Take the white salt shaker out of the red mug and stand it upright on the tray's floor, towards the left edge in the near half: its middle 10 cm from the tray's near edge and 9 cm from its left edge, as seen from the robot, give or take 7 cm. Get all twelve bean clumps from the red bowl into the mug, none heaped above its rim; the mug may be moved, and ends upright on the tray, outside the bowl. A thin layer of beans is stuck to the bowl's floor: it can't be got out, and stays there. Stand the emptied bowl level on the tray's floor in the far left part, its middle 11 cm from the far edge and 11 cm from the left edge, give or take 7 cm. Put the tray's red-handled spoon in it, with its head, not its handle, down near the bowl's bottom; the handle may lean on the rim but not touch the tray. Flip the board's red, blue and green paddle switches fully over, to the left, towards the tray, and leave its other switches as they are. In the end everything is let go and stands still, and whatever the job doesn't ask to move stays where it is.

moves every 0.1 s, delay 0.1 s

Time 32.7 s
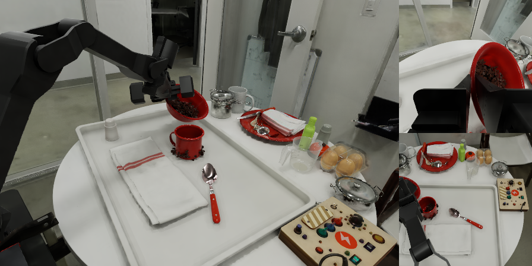C530 R481576444503559581598481510004

R487528509494484481497
R488525508494484482497
R489524507494485484497
R489522506495487486497
R491519505496488487497
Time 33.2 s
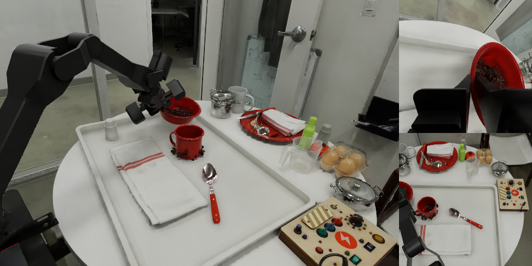C530 R475589447499566575581456539004

R492516503497490489497
R494513502498492491497
R495510502498494494497
R498506501499496497497
R499502500
